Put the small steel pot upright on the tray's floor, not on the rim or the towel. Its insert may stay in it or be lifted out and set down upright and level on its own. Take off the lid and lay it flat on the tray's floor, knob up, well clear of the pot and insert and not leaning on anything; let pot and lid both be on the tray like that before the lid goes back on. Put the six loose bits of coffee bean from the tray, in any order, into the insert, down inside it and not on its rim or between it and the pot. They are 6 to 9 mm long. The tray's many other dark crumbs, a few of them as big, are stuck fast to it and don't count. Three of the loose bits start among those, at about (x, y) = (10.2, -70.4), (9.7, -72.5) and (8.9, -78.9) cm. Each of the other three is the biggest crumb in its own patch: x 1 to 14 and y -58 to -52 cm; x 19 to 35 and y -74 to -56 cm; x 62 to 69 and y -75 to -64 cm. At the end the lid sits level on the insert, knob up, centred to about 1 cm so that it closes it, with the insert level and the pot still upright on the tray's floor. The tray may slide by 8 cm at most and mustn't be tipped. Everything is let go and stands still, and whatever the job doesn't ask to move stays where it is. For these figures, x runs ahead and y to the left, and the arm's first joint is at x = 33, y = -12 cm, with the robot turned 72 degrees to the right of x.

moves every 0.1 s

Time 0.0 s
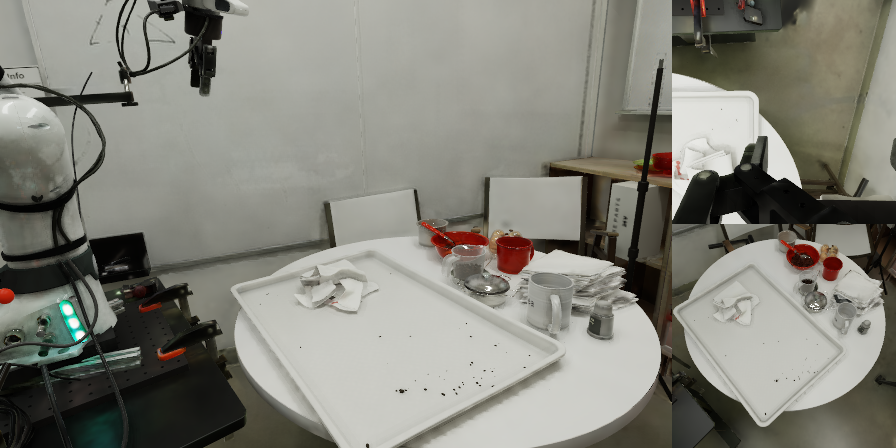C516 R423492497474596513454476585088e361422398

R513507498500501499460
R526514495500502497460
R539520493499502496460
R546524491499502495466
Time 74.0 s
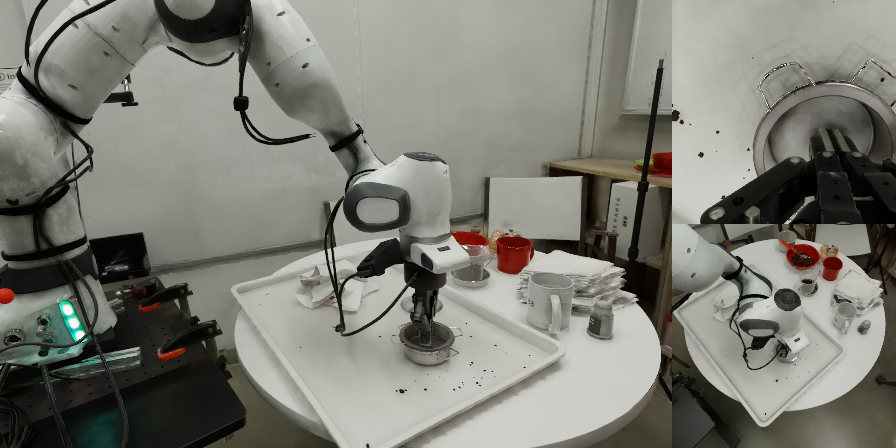C516 R534610423500600500542500591004e449465428

R498494497
R498494498
R497494499
R497495500
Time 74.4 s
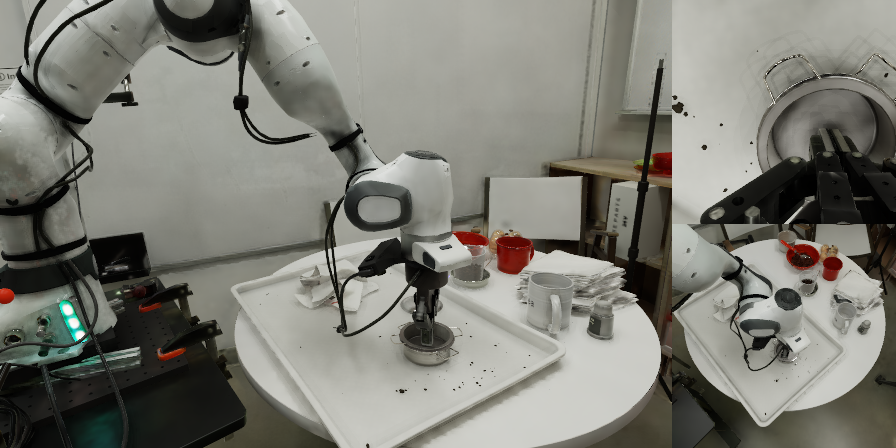C516 R534609422500600500541500591004e449464428

R496496501
R495498501
R494499501
R494500501
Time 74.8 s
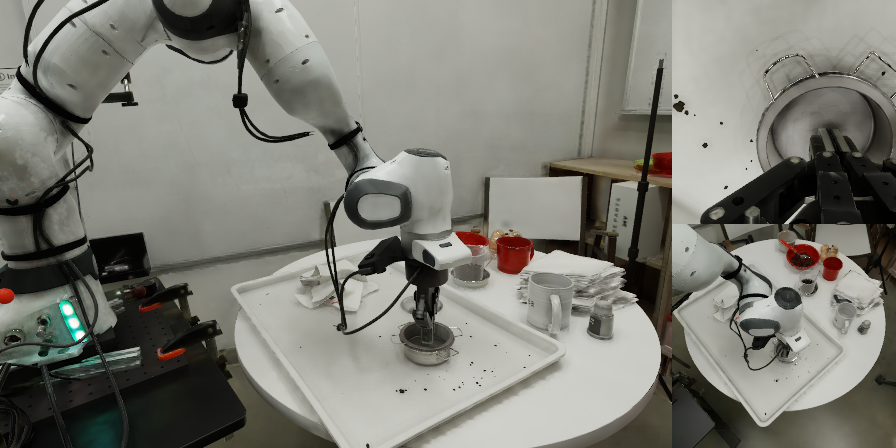C516 R534609422500600500541500591004e449464428

R495500500
R497499500
hold
hold
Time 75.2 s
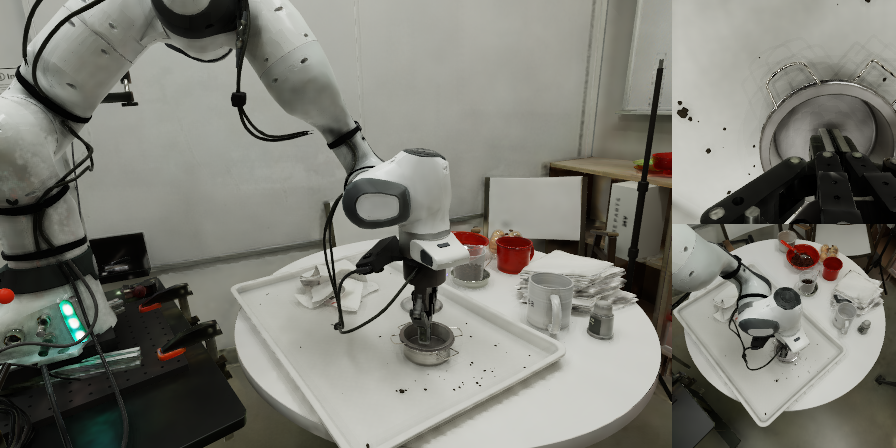C516 R533609423499600500542500591004e449463428

hold
hold
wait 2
R501501500500500500516
R501501500500500500516
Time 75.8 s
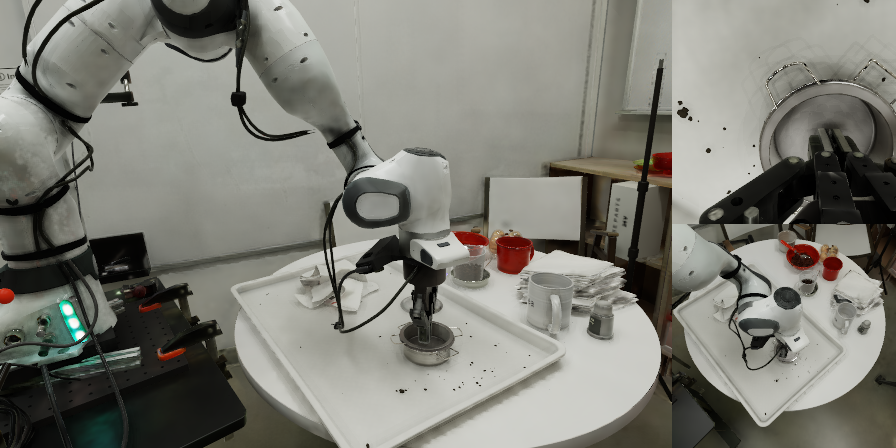C516 R533608423499600500542500591005e449463428

R501494500500500500515
R501486500
R500474500500495500500
R499463500500490500500
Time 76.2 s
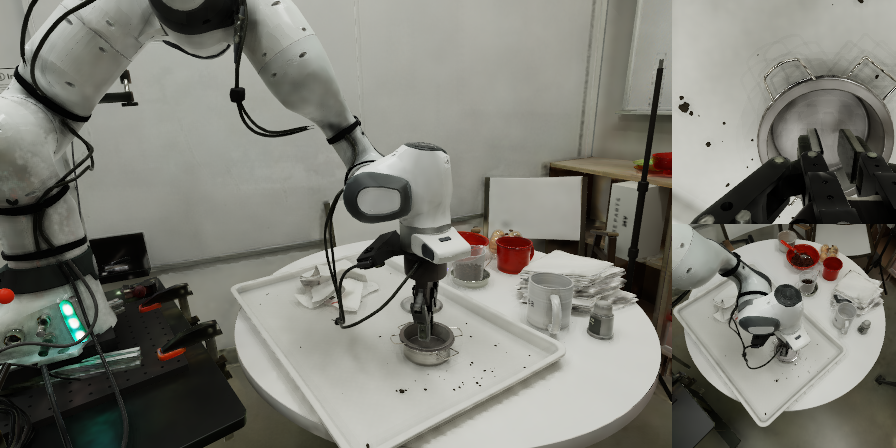C516 R534605423499600500540500592020e448461427

R489463506500482500500
R480468511500476500500
R470483518500472500500
R464496524500471500500
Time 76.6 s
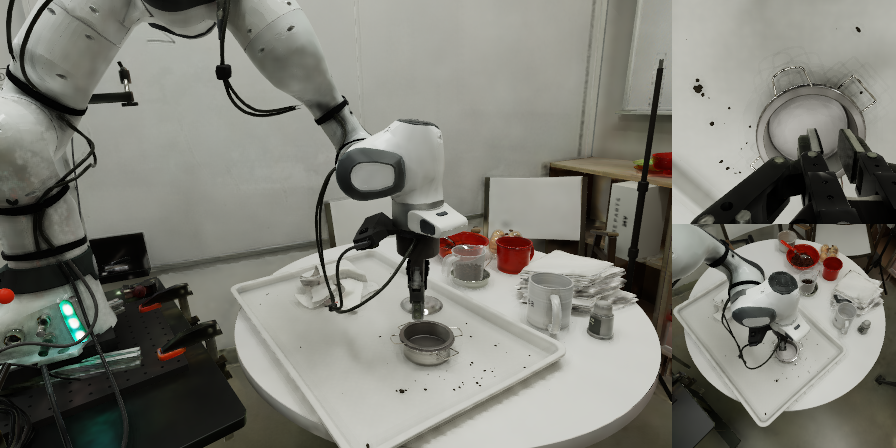C516 R529597426498600500520501598020e443453426

R463505527500470499500
R465509527500470498500
R469513525501470497500
R472516523501470497500
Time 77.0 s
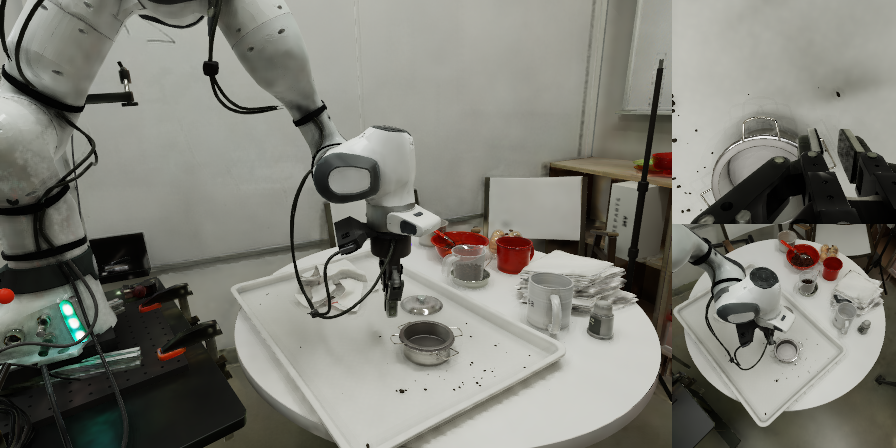C516 R518600435497600500491500600020e440450427

R481522516501474497500
R489525509501479497500
R498524503501485496500
R504525499501491496500
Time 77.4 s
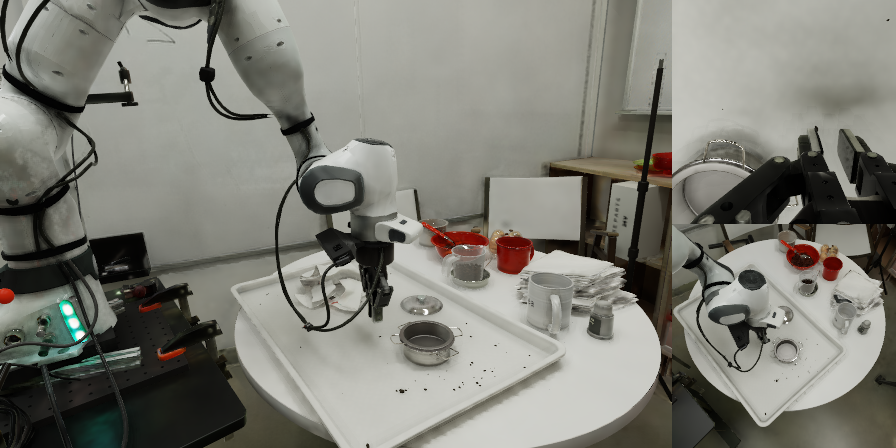C516 R511605439497600500473500596020e441451428

R508525498501495497500
R509523498500496497500
R511518499500497497500
R513517500501497497500
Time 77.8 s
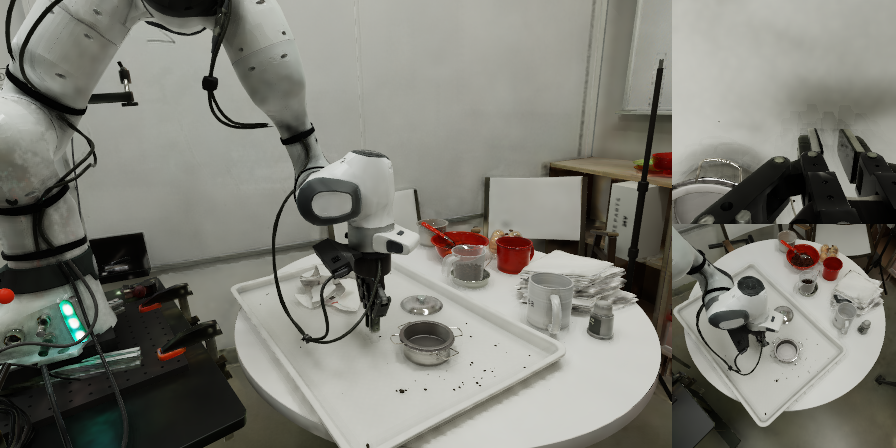C516 R510610438497600499471500596020e443454428

R514516501501498497500
R515515501501498496500
R515514501501498496500
R514514501501498497500
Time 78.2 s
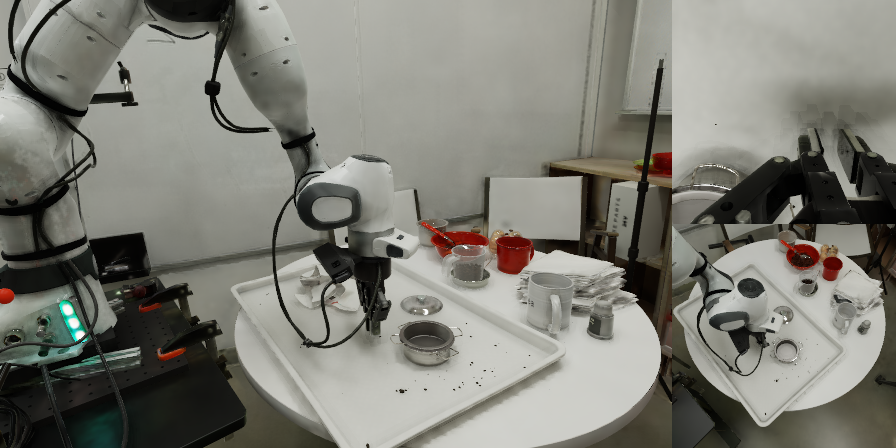C516 R510612438497600499471500596020e444455429

R514513501501498497500
R514512501501498497500
R514512501501498497500
R514512501501498497500
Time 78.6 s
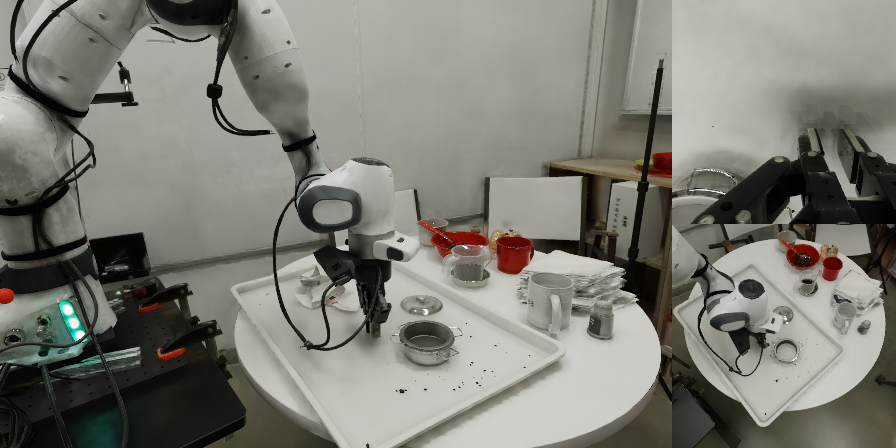C516 R510613438497600499470500596020e444456429

R514511500501498497500
R514510500501498496500
R514509500501498496500
R514508500501498497500
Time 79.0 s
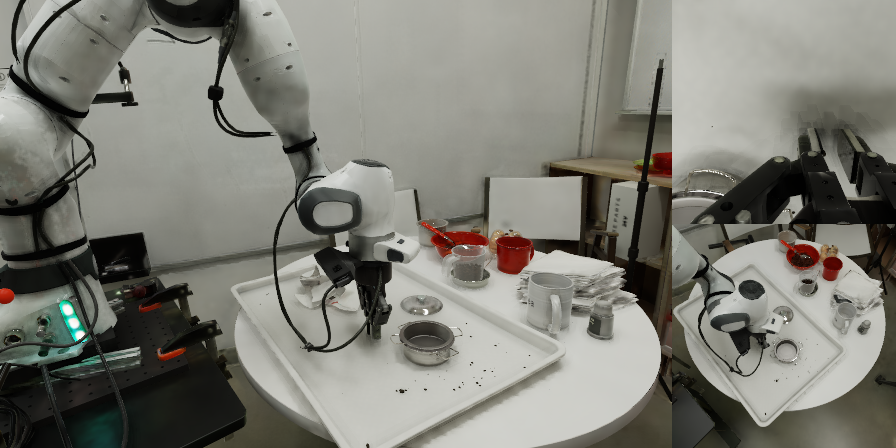C516 R510614438497600499470500595020e445457429

R513508500501498497500
R511507500501499498500
R508506501
R504504501
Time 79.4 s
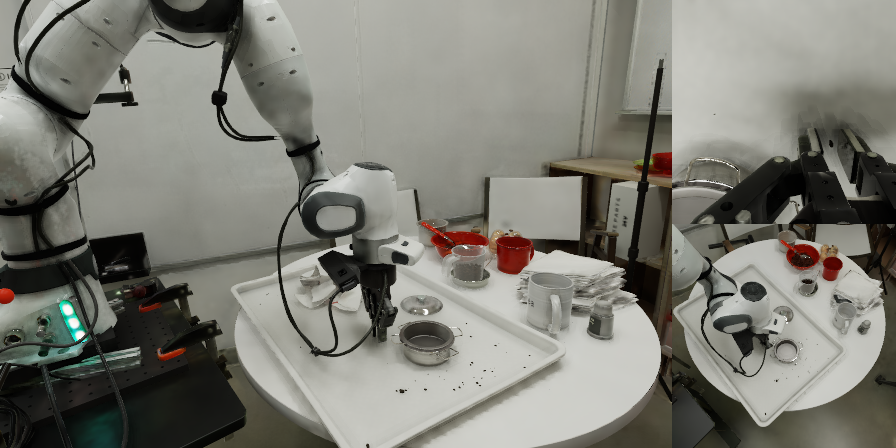C516 R513615438499600499469500595020e446459429

R502503501
R499503501
R498503501
R498503501
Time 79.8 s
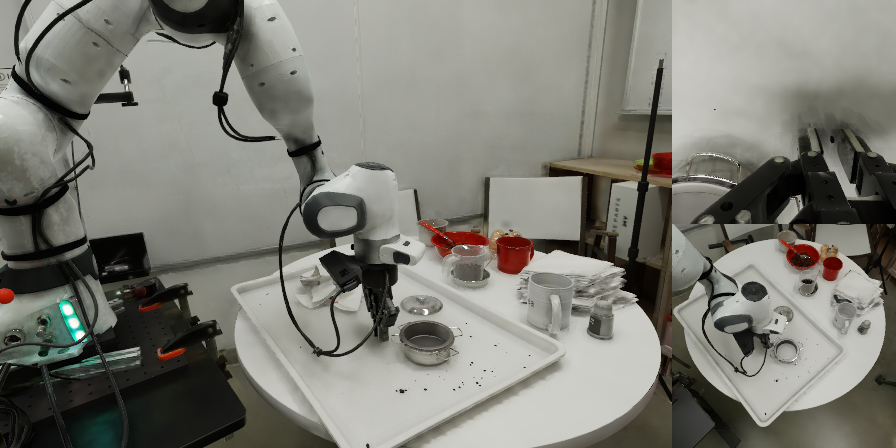C516 R514615438500600500469500595020e446459429

R498503501
R498503501
R498503501
R498503501
R498503501
R498503501
R499502500500500500480
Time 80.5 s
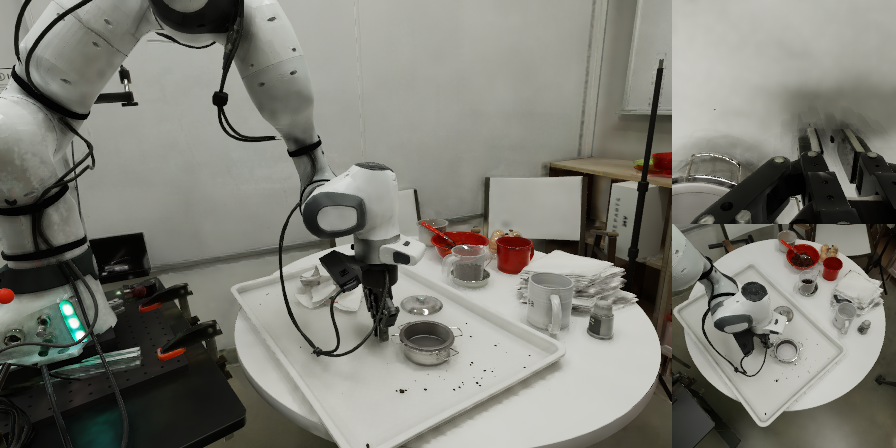C516 R514615438500600500469500595018e446459429

R500502500500500500480
R499503500500500500484
R498503501500500500494
R498493502
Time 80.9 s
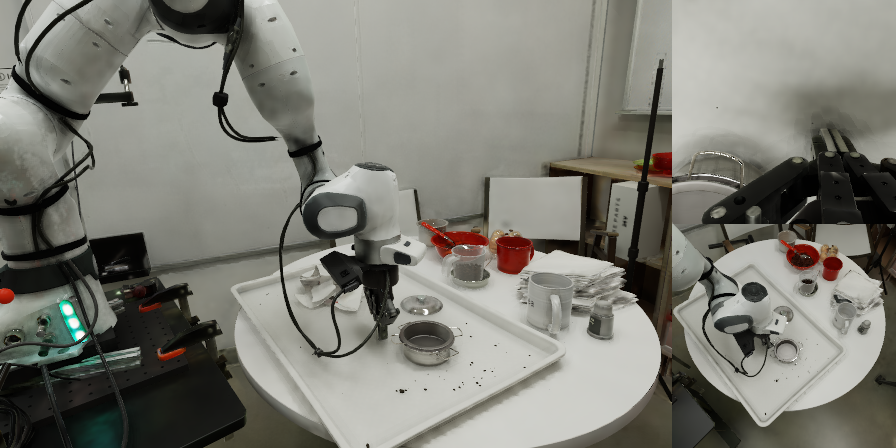C516 R514615438500600500469500595001e446459428

R498484502
R500465500500506501500
R501447498500511501499
R510443489500517501499
R516446480499521502499
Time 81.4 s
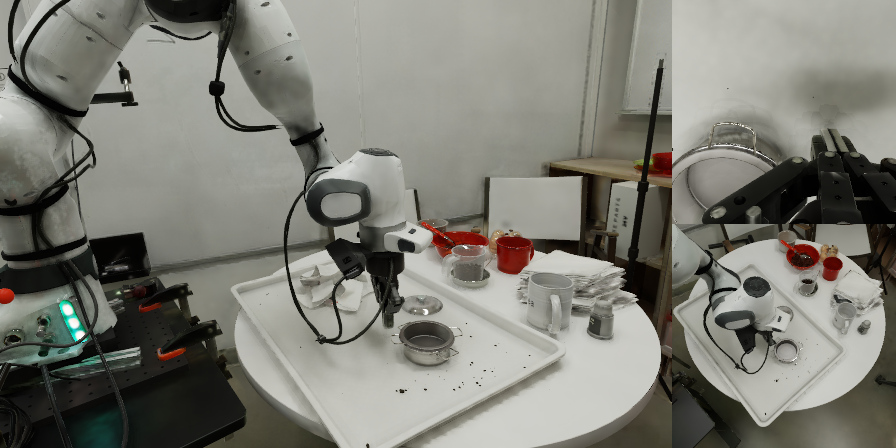C516 R519607437502600501478499597001e444455427

R514457478499520502499
R519470476499520503499
R522480475499521503499
R523485477499519503499
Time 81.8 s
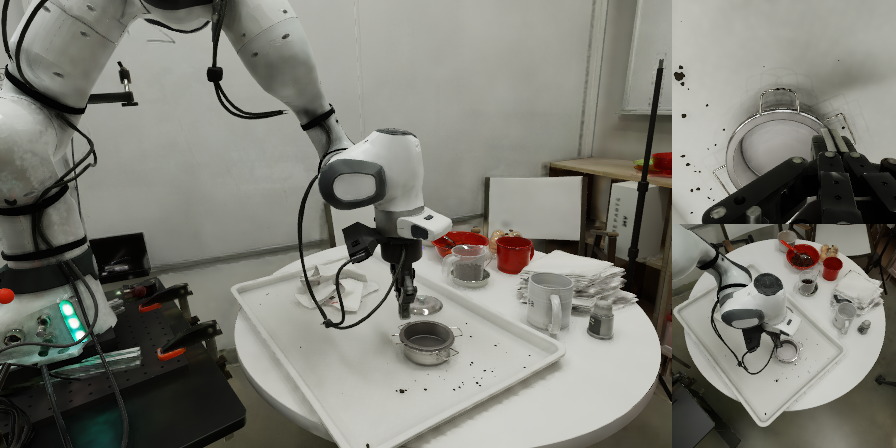C516 R526600429502600501496499600001e443453426

R523497478499519503499
R520506481499519503499
R517512484499517503499
R511509490499513503499
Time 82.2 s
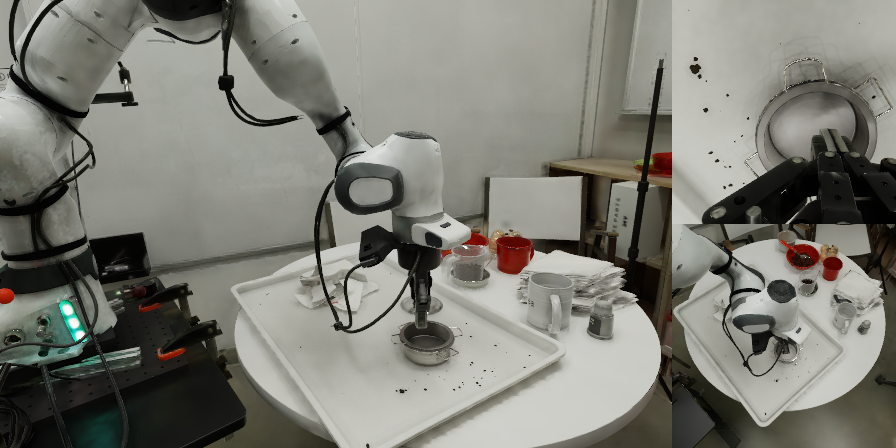C516 R532602424502600500511499599001e446457425

R507508494500510502499
R503506498500508502499
R501505499500507502499
R500504499499506502499
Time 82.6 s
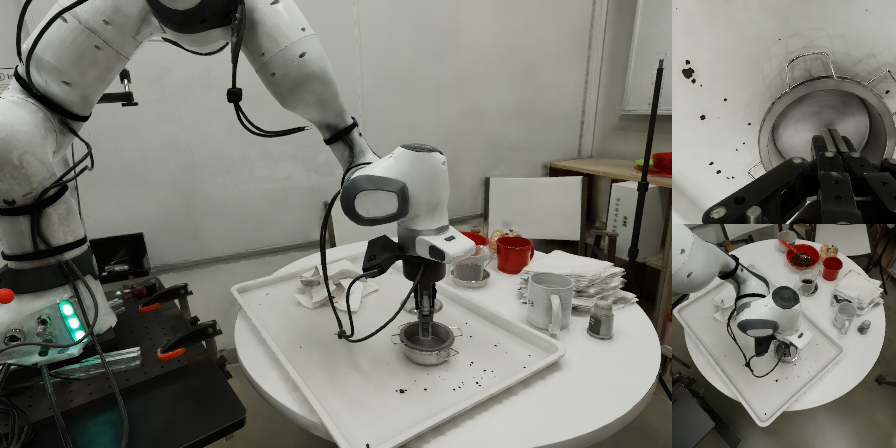C516 R533607423501600501517499599001e448461425

R501503499499506502499
R501502499499505501499
R501501500499504501499
R501501500500503501499
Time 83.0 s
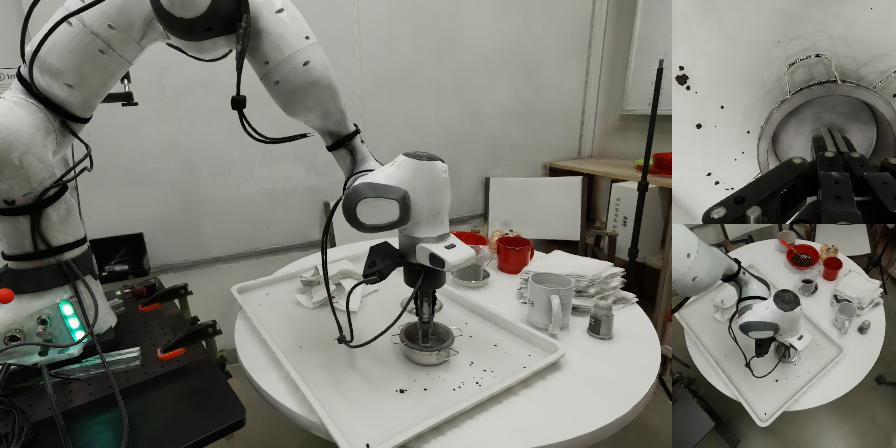C516 R533610423500600500518500598001e450464425

R501499500500503501499
R501496500500503500499
R501494500
R501492500
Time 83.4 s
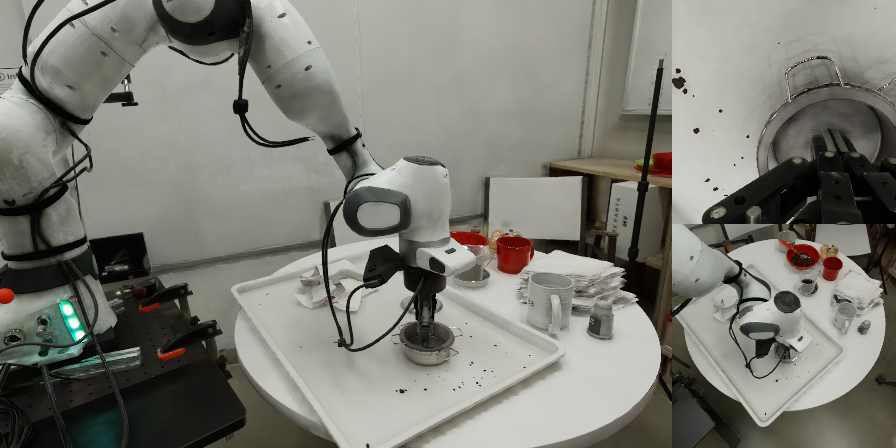C516 R533612422500600500519500598001e450465426

R502491500
R501491500
R501492500
R499493500
R498493500
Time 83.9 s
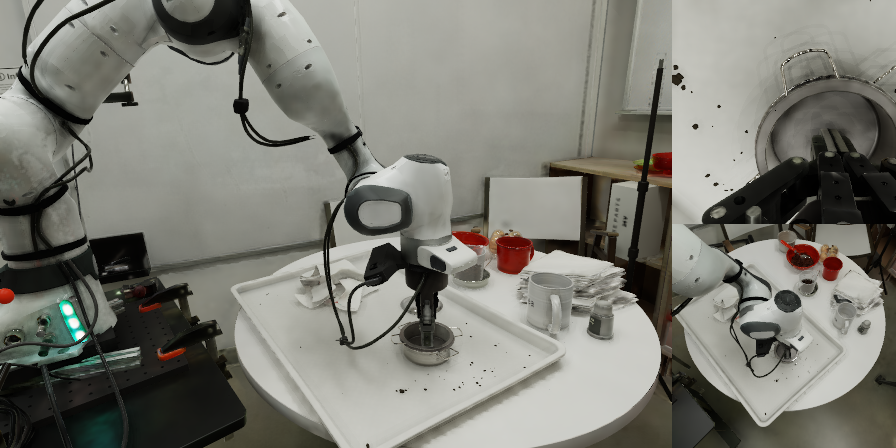C516 R534611423501600500521499598001e450465426

R497494500
R496496499
R495498499
R494500499
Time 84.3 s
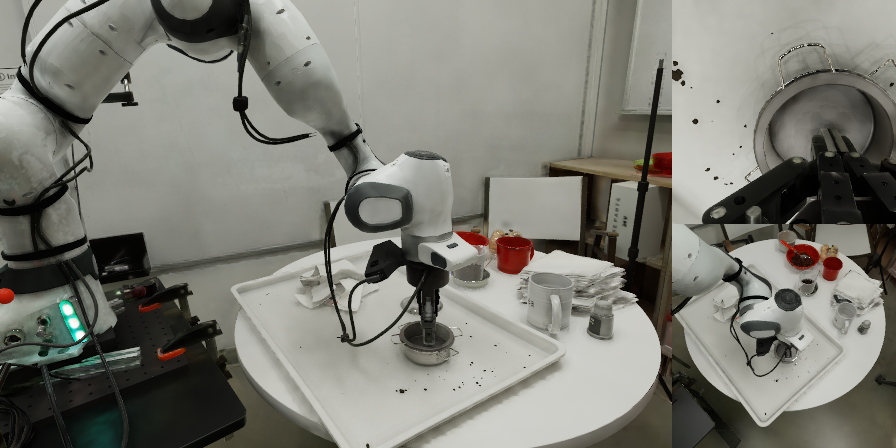C516 R535610423501600501521499598001e450464425

R494500499
R495500499
R497499499
hold
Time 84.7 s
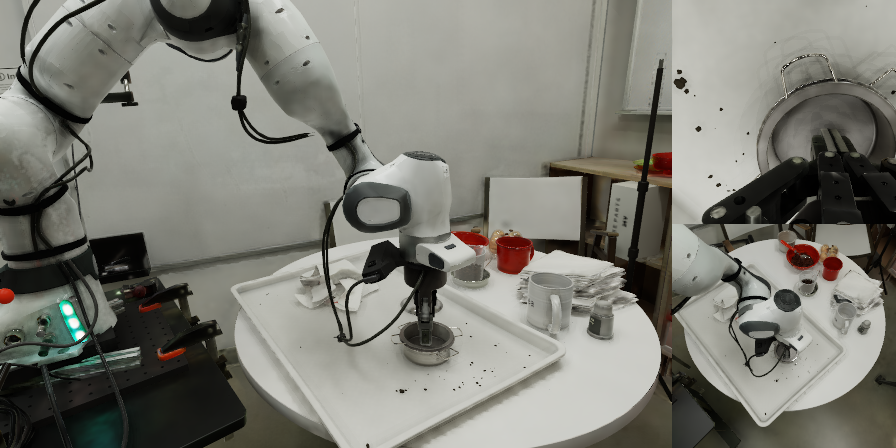C516 R534610423500600501521499598001e450464425

hold
hold
hold
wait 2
R501501500499500500521
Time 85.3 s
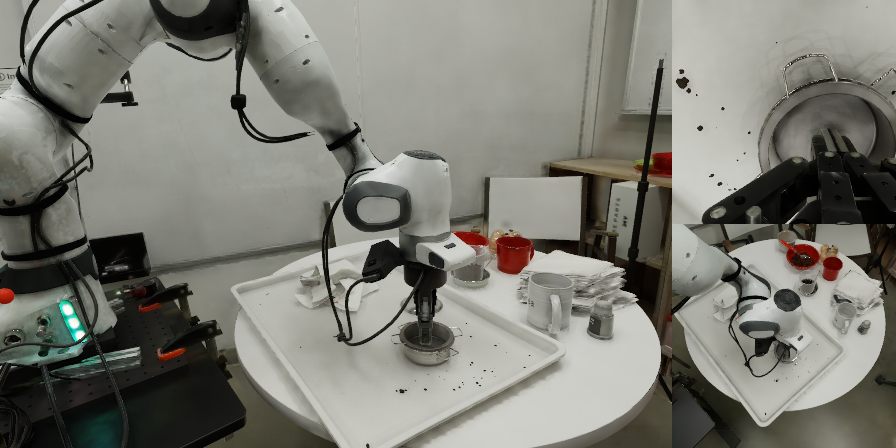C516 R533609422500600501521500598003e449463425

R501500500499500500521
R501494500499500500518
R501488501500500500508
R501473501
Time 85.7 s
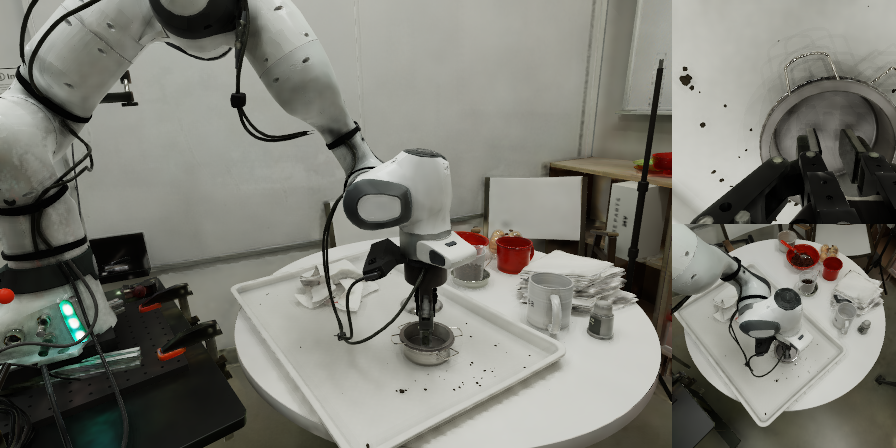C516 R534608422500600500521500598022e449462425

R500461501
R492457489500509500500
R483458478500517500500
R475474468500521500500
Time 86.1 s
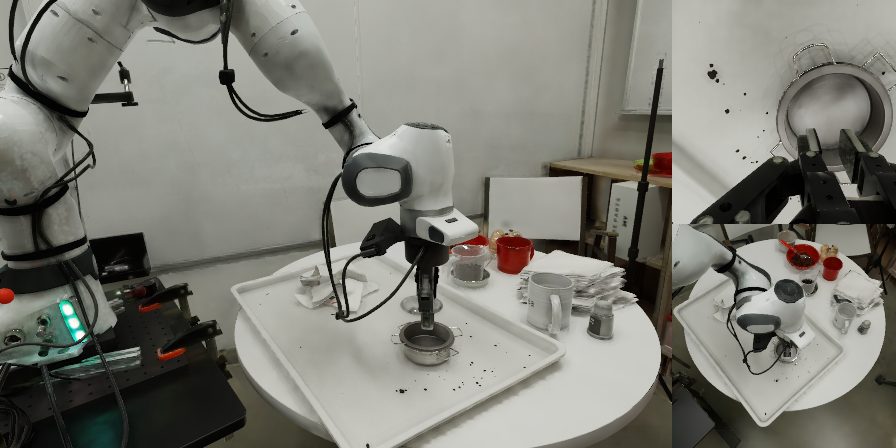C516 R533597418500600499529501596022e445455425

R470488463500522500500
R472499468501519500500
R475504469501519499500
R478505468502520498500
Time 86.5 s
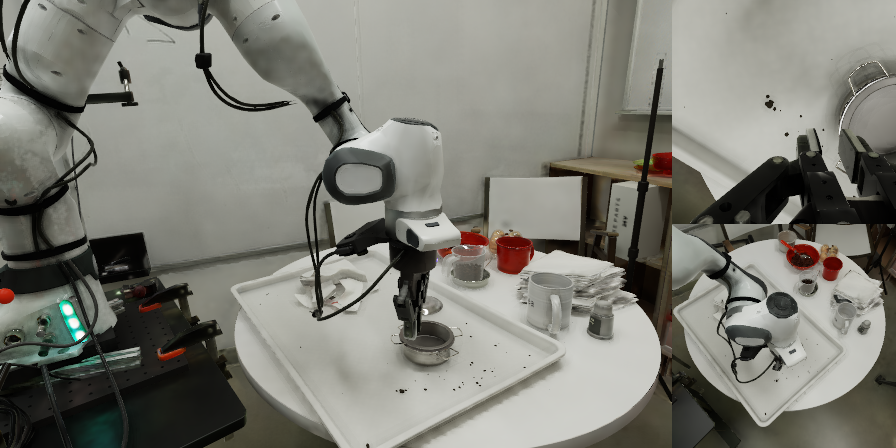C516 R524595407497600498547503588022e441450422

R483505470502518497500
R483504467501519496500
R483503465501520496500
R485502468501518496500
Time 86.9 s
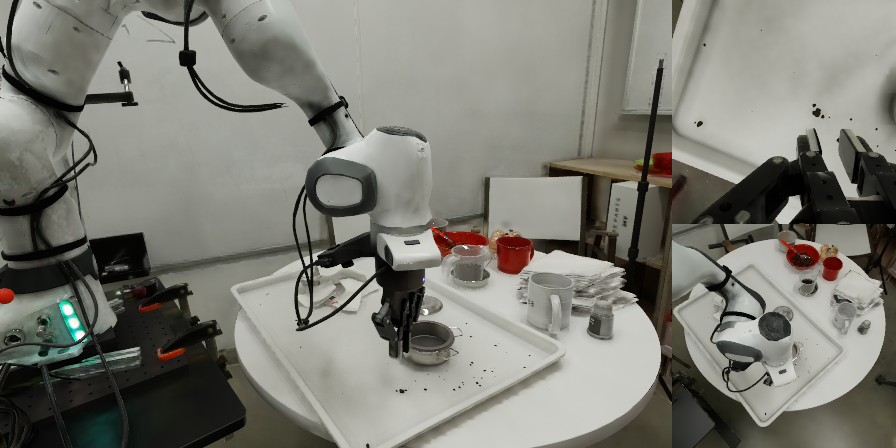C516 R517597396496600499562503578022e441449419

R484502467501519496500
R483503465501520496500
R485503468501518496500
R484503466500519496500
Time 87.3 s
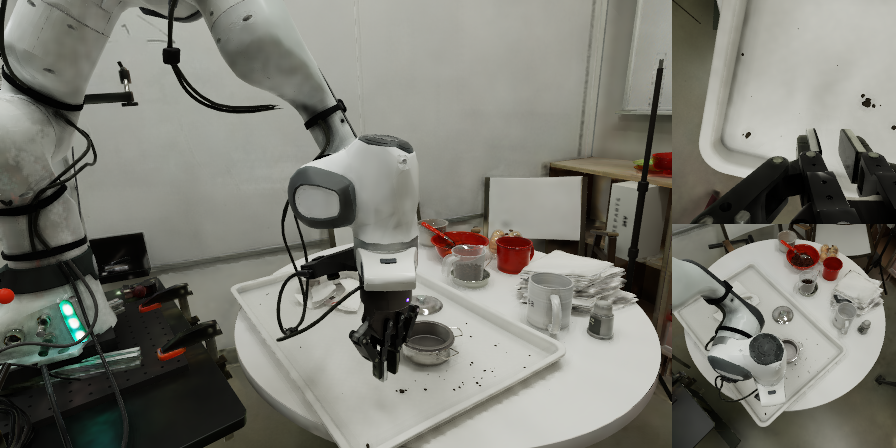C516 R510599385496600500575503566022e440448416

R484503464500520496500
R486502467500518496500
R486507467500515496500
R487512467500512496500
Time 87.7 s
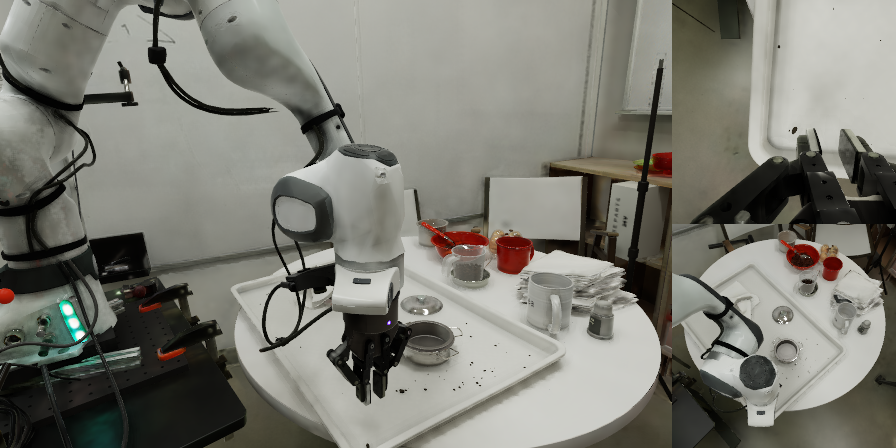C516 R504600375497600500585503552022e440448412

R492511476500509496500
R498519485500505497500
R504526493500502497500
R508528497499500496500
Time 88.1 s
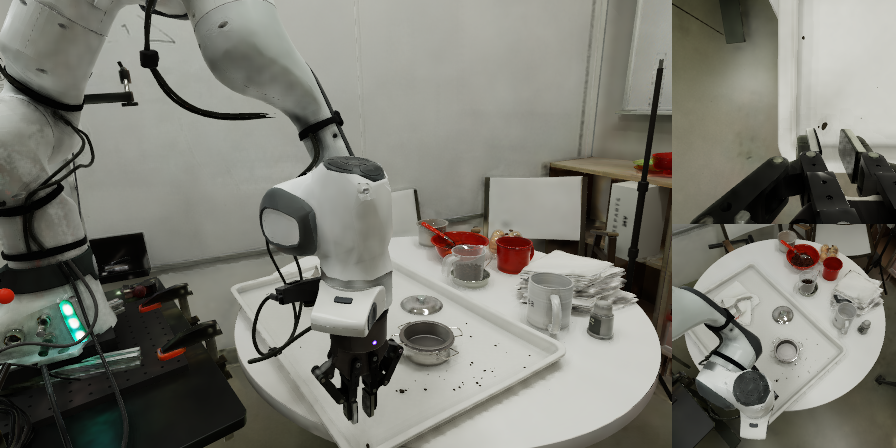C516 R500603371496600501589503546022e441448409

R509529497499499496500
R510527496499499496500
R512524494500499496500
R513519494500499496500
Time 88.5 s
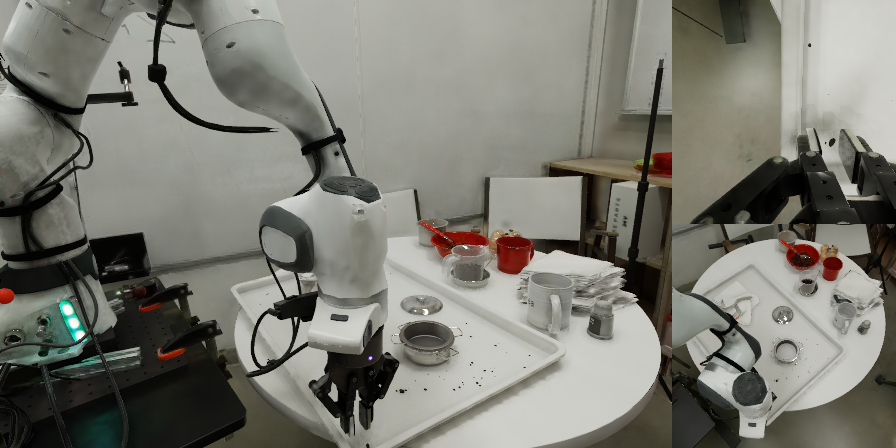C516 R499609371497600500588503547022e444452408

R513517493500499496500
R513516494500499496500
R513514494500500496500
R513514495499500496500
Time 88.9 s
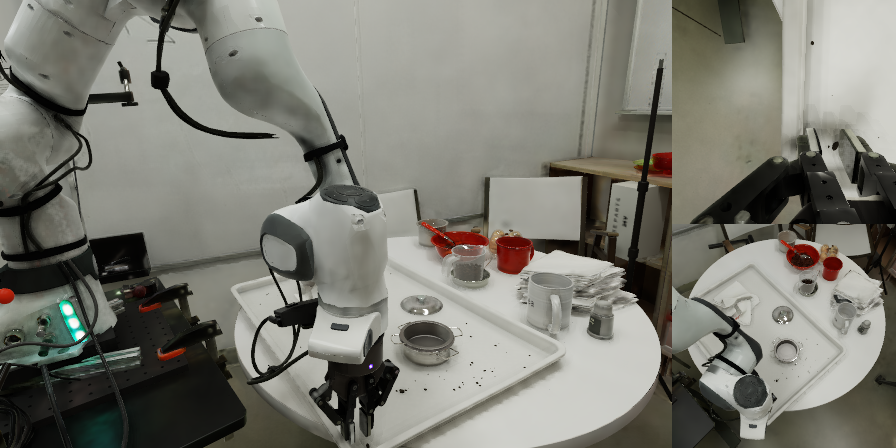C516 R499612371497600501588503547022e445454407

R513513495499499497500
R512513495499499497500
R512513495500499497500
R512513496500499497500
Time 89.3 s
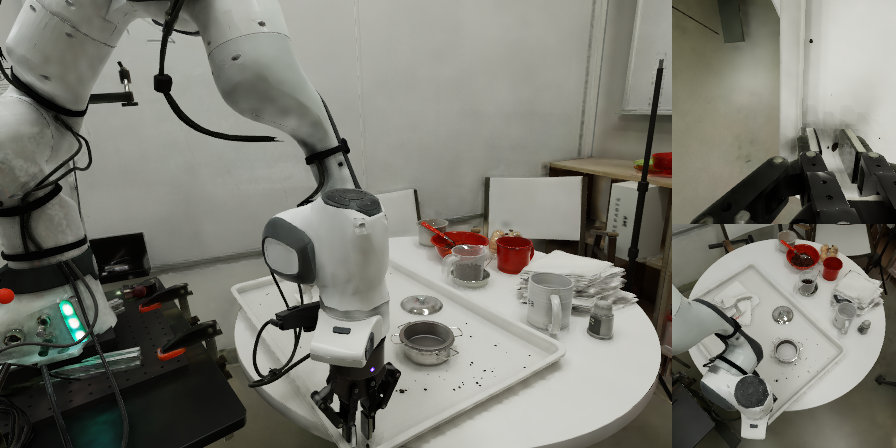C516 R499613371497600500588503547022e446455407

R511514496500500497500
R511512495500500496500
R511511495500500496500
R511510495500499496500
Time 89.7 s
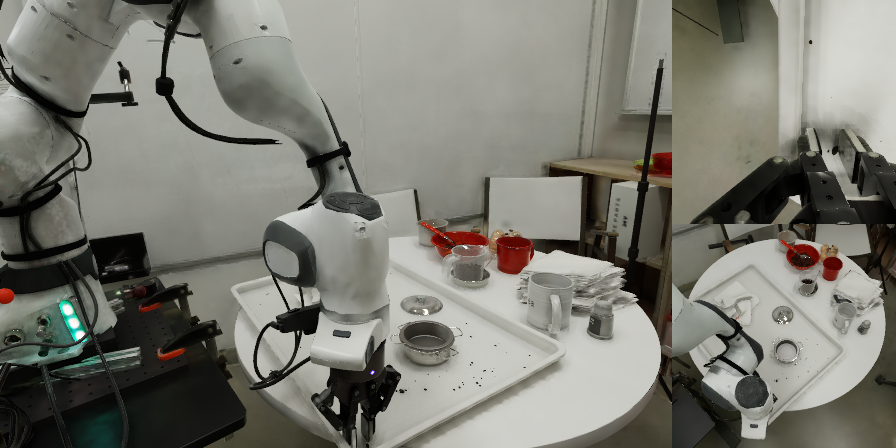C516 R499614371497600500588503547022e447456407

R511509495500499497500
R511509495500499497500
R511509495500500497500
R510508495499500497500
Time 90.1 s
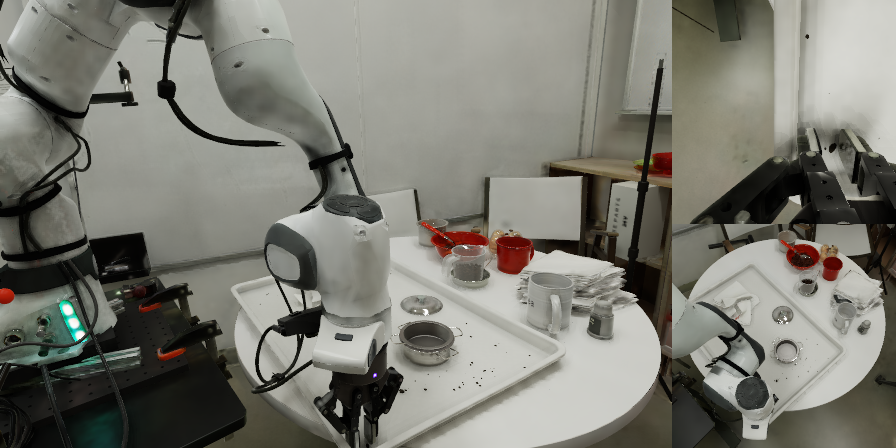C516 R500615370498600501588501547022e447457407

R507506497
R504504499
R501503500
R499503501
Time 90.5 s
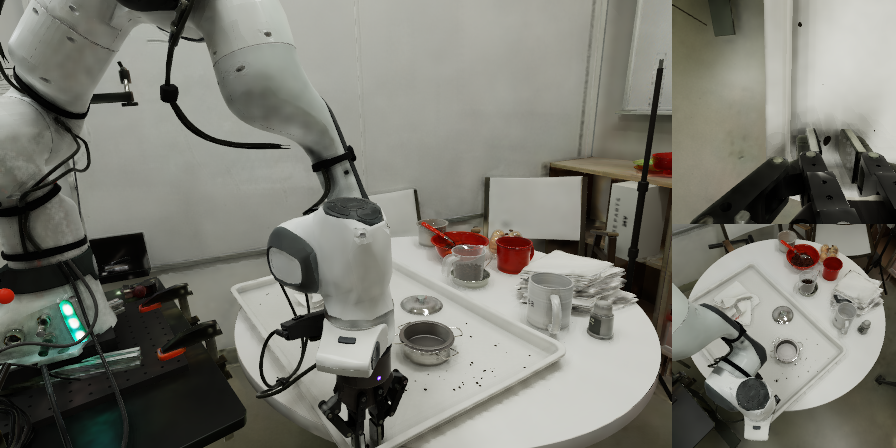C516 R502615370500600500588500547022e448458406

R499503501
R499503501
R499503501
R499503501
R499503501
R499503501
R499503501
R499503501
R500503500500500500479
R500503500500500500479
R499500500500500500483
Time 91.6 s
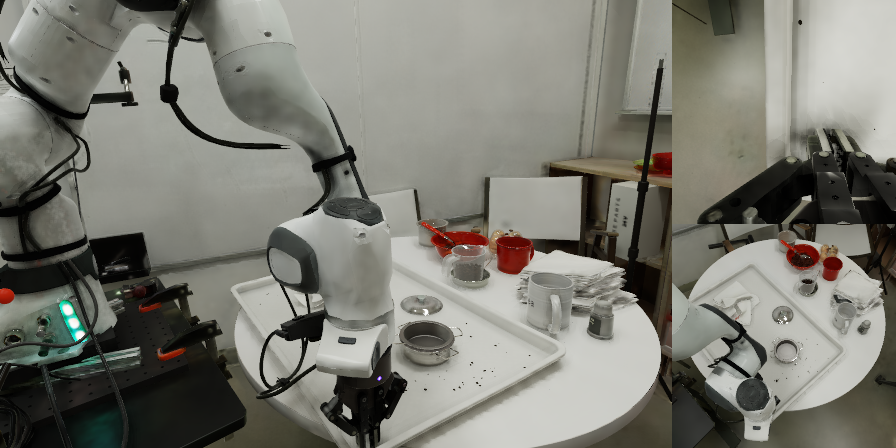C516 R502615369500600500588500547006e448458406

R498497501500500501493e498497501
R498488501
R498479501
R499459504
R500440507500499501497
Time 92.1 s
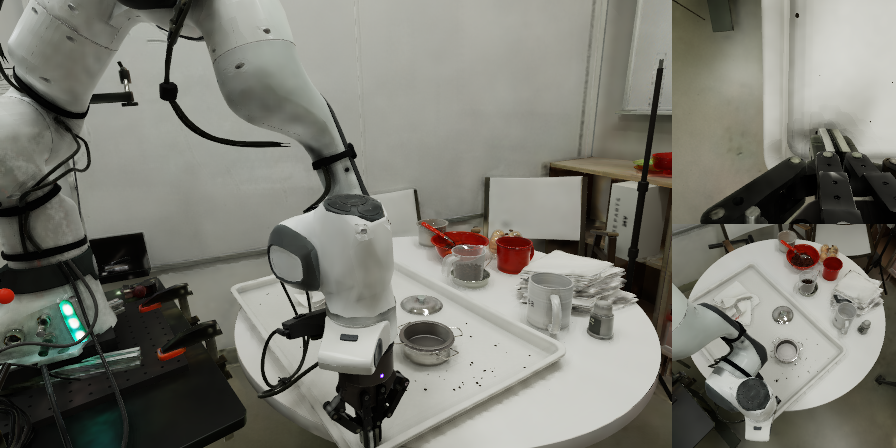C516 R504613368501600499588499548004e447456407

R505441522501498501497
R506449537502498502497
R505461546502498503497
R505474548501498504497
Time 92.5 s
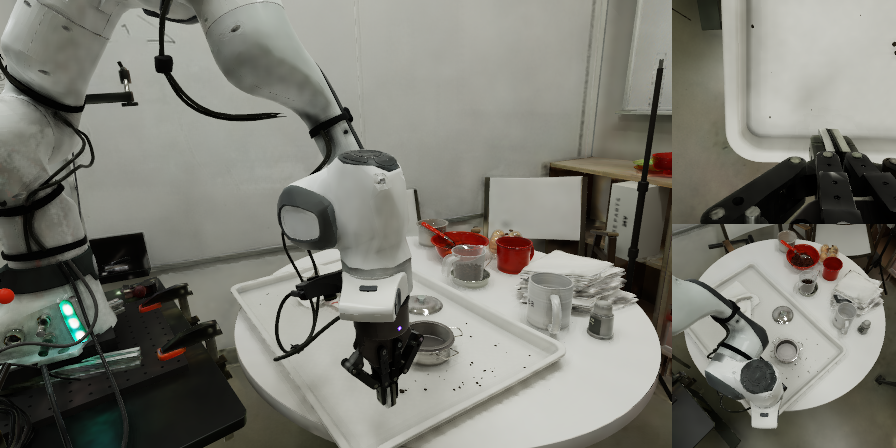C516 R511601377503600501586497551004e442450411

R506482546500498504497
R509486544499498504497
R505487530499499504497
R508487528499500503497
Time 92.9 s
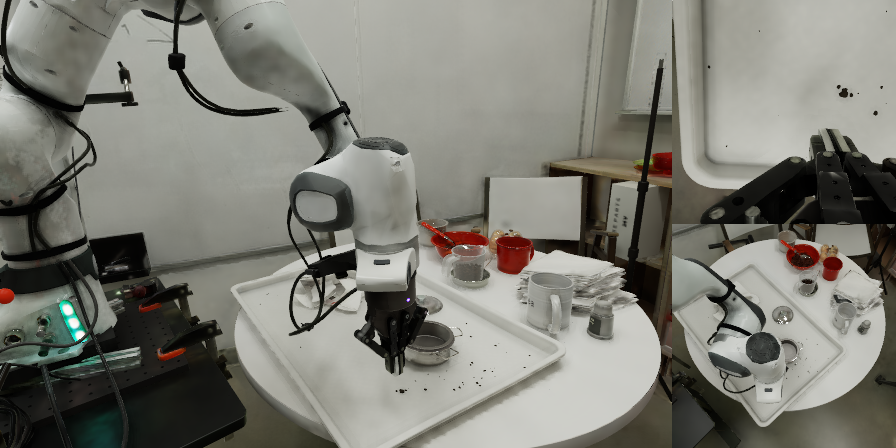C516 R515599389503600501584497554004e441449417

R511489529499499504497
R515489533499499504497
R510491526499499504497
R511492527498499503497
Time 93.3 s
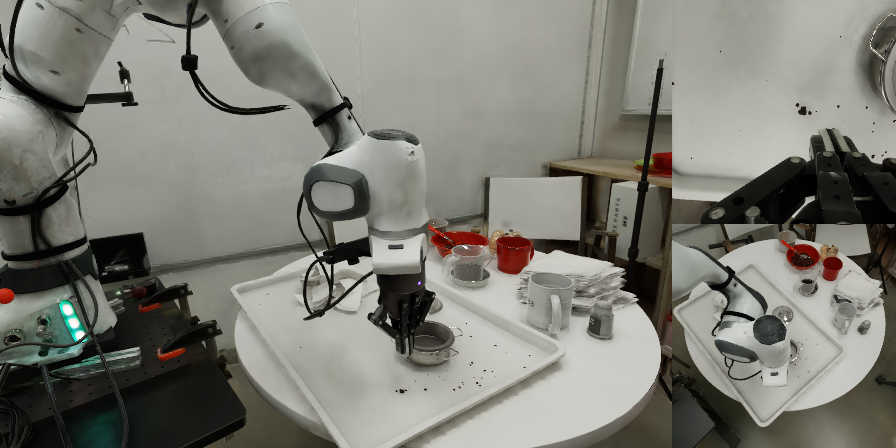C516 R521598400503600502582497557004e441450421

R512493529498499504497
R516492534498499504497
R512492526498499504497
R513493528498499503497
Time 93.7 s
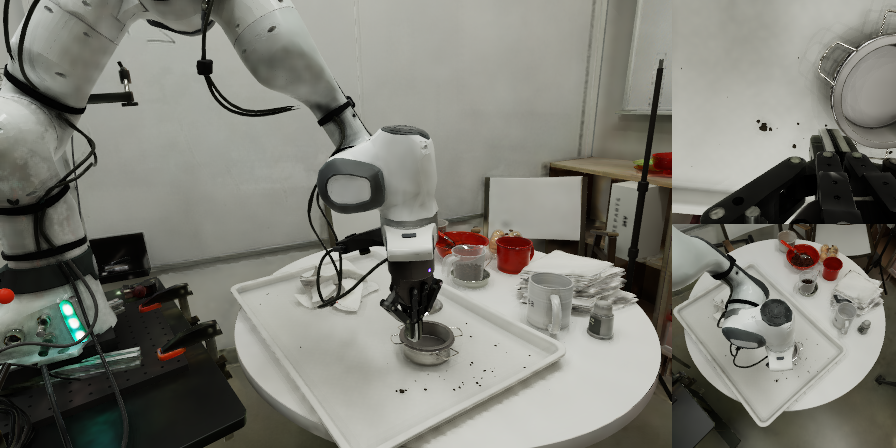C516 R526598409503600502581497559004e442452425

R514493529498499503497
R514493530498499503497
R513502529497499504497
R510509524497499504497
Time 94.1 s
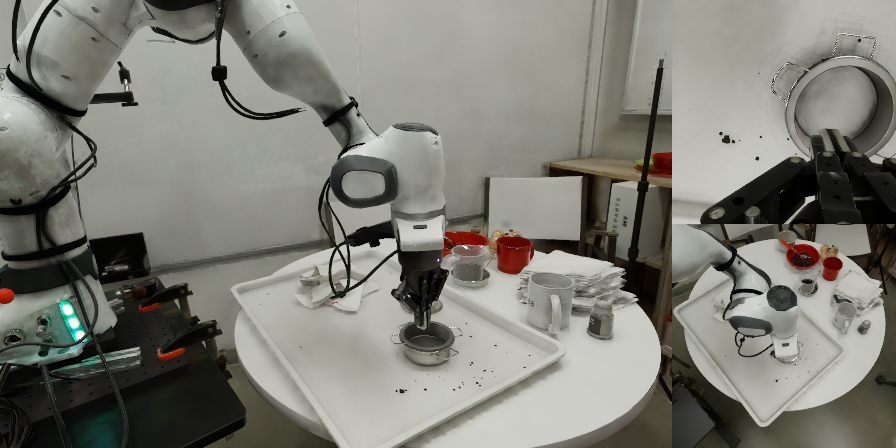C516 R532598419503600502579496562004e444455429

R508513519497500504497
R504510510497500503497
R501509504498501503497
R499506500498501503497
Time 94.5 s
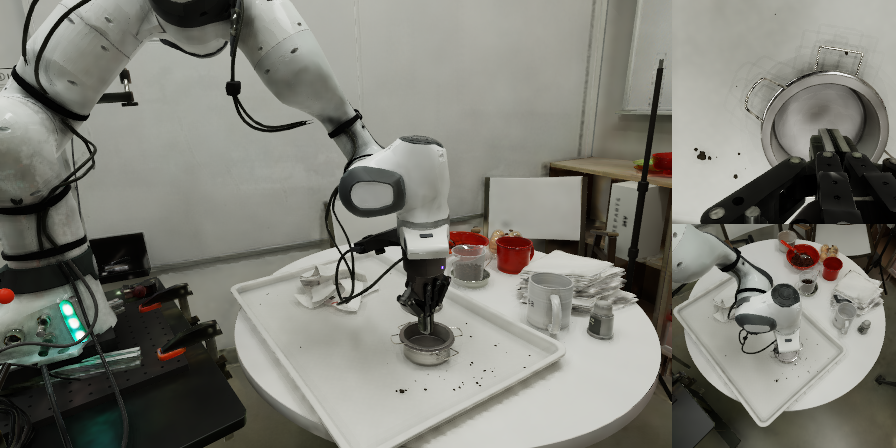C516 R534604422502600502578498563004e446460431

R498505500498502503497
R498504500498502502497
R498503500499502502497
R498502500
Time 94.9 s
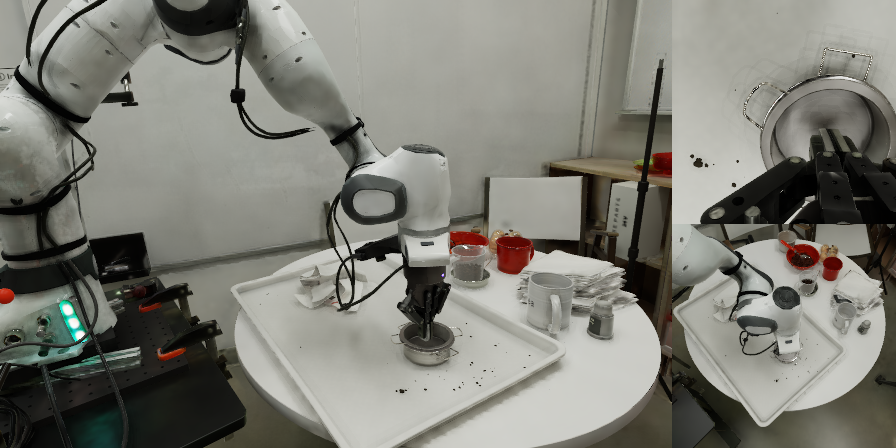C516 R533607422500600501577499563004e448463432

R499502500
R500502500
hold
R500497499
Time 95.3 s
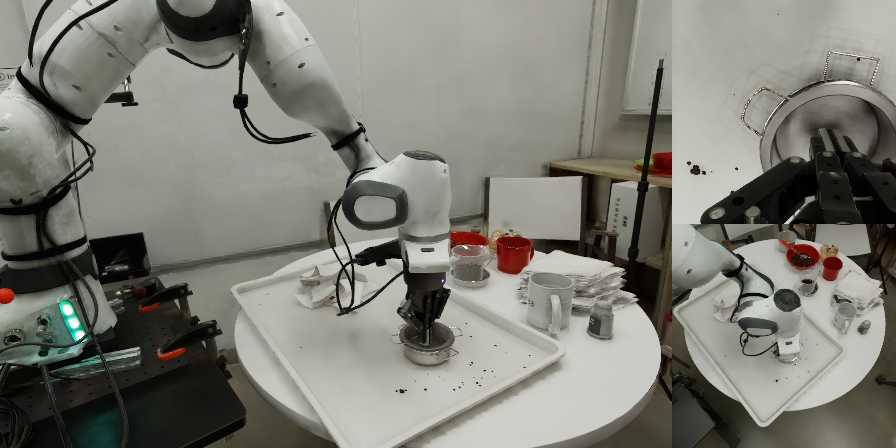C516 R533610422500600501577500563004e449465432

R500494499
R500493500
R500492500
R500492500
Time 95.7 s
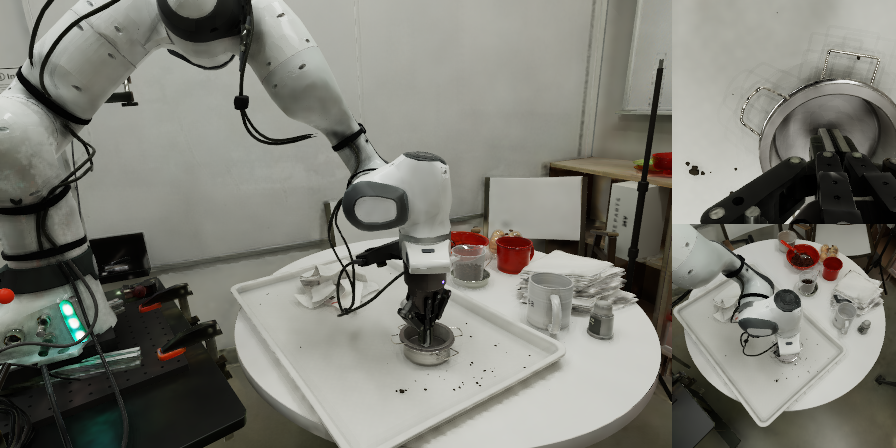C516 R533610422500600501578500563004e449465431

R499493500
R498493500
R497494499
R497494499
